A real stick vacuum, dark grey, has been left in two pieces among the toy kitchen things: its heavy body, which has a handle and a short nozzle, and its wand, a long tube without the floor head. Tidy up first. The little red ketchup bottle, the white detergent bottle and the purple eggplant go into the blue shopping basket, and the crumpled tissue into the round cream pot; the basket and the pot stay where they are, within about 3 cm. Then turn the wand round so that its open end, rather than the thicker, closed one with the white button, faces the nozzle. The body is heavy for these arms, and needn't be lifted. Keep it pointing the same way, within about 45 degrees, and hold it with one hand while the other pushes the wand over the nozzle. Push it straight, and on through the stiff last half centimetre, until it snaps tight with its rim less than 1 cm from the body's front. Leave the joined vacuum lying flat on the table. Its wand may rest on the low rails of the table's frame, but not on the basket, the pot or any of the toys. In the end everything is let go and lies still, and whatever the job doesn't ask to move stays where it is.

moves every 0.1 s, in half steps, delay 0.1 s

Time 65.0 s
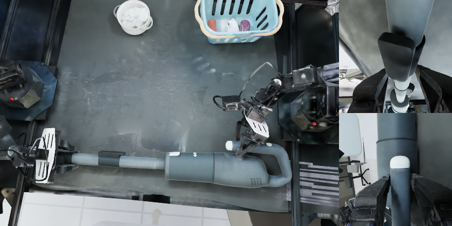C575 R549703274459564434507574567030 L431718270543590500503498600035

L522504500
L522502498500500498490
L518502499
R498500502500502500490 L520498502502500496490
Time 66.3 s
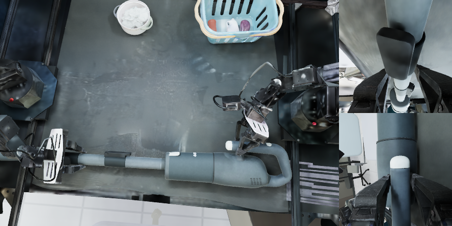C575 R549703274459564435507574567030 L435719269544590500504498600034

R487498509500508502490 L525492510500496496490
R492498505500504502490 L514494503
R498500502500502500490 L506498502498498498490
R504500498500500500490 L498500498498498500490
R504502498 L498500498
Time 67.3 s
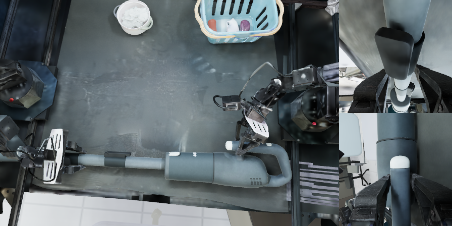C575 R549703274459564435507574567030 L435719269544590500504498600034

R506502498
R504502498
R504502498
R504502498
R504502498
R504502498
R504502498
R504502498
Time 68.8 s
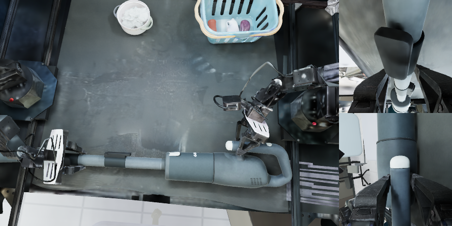C575 R549703274459563435507574567030 L436719269544590499504498600034

R481496514500510502490 L541490517502496494490
R477494516500512502490 L546488520501494492490
R475494518500512502490 L552486522501494492490
R474494520500514502490 L548484520501494492490
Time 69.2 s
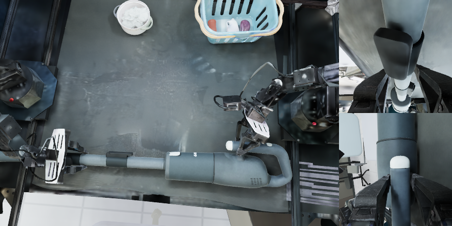C575 R549703274459564435507574567030 L437719269544590499505498600034

R472492520500514504490 L550484524501492492490
R472492520500514504490 L550484524501492492490
R472494520500514502490 L550484522501492492490
R473494518500512502490 L542488521502494494490
R477494516500510502490 L535490517502494494490
R483496511500508502490 L525494512500496496490
R491498507500504500490 L515496507500496498490
R494500502500502500490 L508498505500498500490
R498500500500500498490 L500502502500500502490
R500502498 L498502502
R502502498500498498490 L494504500
R504502498 L494504500
L494504500
L496504500
L496504500
L496502500
L496502500
L496502502
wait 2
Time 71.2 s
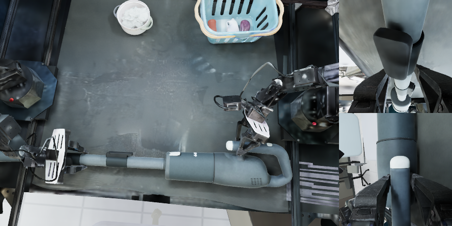C575 R549703274459564435507574567030 L437719269544590499505498600034

R504502498 L494504498500500502490
R508504495500496498490 L490504497
R506502496 L490506499
R508502495 L490506499
R506502496 L490506499
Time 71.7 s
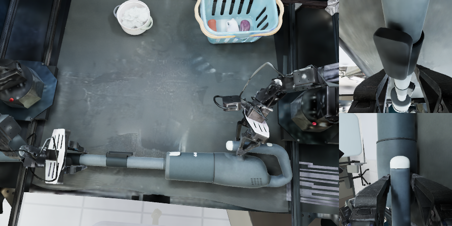C575 R549703274460564435507574567030 L437719269544590499505498600034

R506502496 L490506499
R506502496 L490506499
R506502496 L490506499
R506502496 L490506499
R506502496 L490506499
R506502496 L490504499
R506502496 L490504499
R506502496 L490506499
R506502496 L492504499
R506502496 L492504499
R506502496 L492504499
R506502496 L492504499
R502502500500500502490 L504502500
R496502504500504502490 L516500501500500500490
R496500504 L514500501
R498500504 L512500501
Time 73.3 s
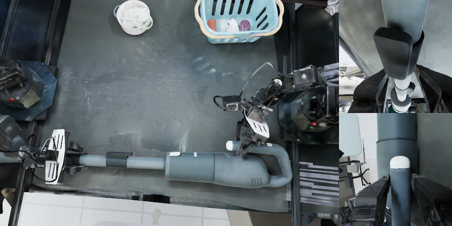C575 R549703274460564435507574567030 L437719269544590500504499600034

R498502504500504502529 L510500501502500500524
R498502504500504502529 L510500501500500500524
R496502504500504500524 L512498501500500498520
R492498505500504502506 L514494501
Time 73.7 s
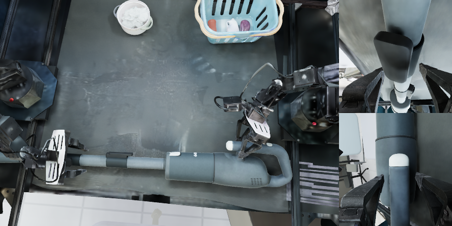C575 R550704274460564435507573568056 L437719269543590500503498600056

R492498505 L510494501
R494496502 L506496502
R496498502 L504496500
R501490510 L500486500
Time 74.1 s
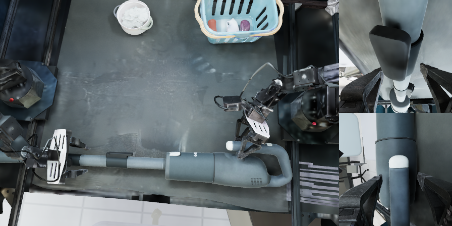C575 R549704274459564435507573567057 L438719269544590500503498600056

R507482515 L496476498
R516466531 L484450499
R523452542 L476428498
R525452542 L468416497
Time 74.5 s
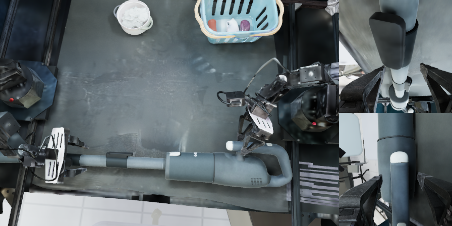C575 R553699278459564435508574567057 L437712270544590501503498600056

R521454538 L466416497
R512466527 L470426496
R506474520 L474438496
R499486510 L482458495
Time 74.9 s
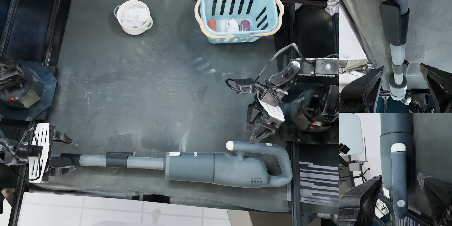C575 R556694283459564435508573567057 L432699270544590501502498600056

R496492506 L485472493
R492492505 L490486495
R492494505 L492492495
R492494505 L494496494
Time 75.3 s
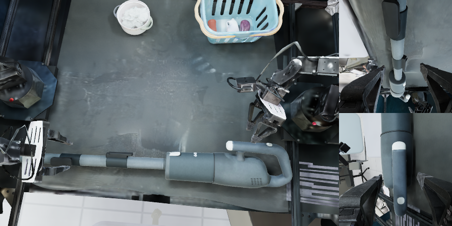C575 R557693283459564435508573568057 L431696270544590501502498600056

R492494505 L494496494
R494496504 L494498494
R498498502 L493498492
L496496494
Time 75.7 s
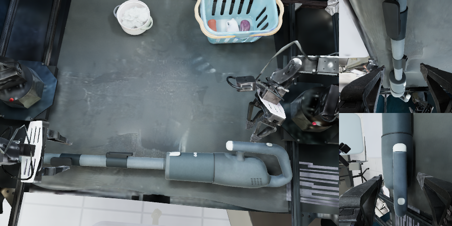C575 R556692284459564435507573568057 L431696270544590500503498600056

hold
hold
hold
hold
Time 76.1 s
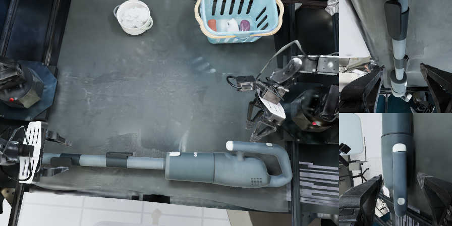C575 R556692284459564435507573568057 L431696269544590500503499600056

hold
hold
hold
hold
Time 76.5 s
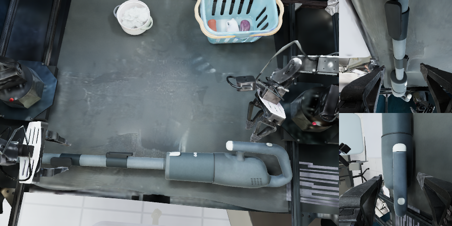C575 R556692284459564435507573568057 L430696269544590500503499600056

hold
hold
hold
hold
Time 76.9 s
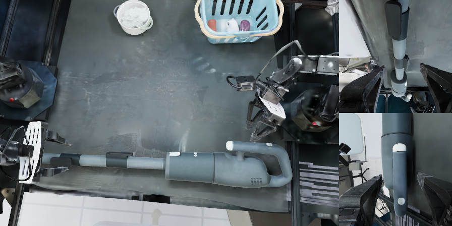C575 R556692284459564435507573568057 L430696269544590500503499600056

hold
hold
hold
hold
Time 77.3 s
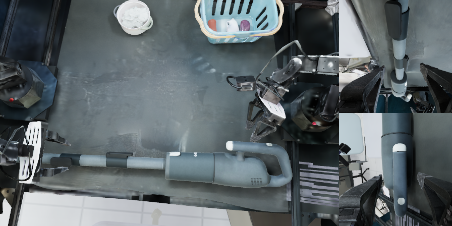C575 R556692284459564435507573568057 L430696269544590500503499600056

done
